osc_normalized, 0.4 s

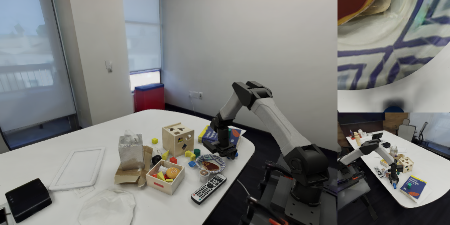R 327 -317 18, -8 -11 -99, 88 -48 -1, 48. Camera 42 539 602, 61 -71 -36, -76 -65 -2

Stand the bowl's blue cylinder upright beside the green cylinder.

[0.028, -0.016, 0.144, -0.024, -0.029, 0.000, 0.59]
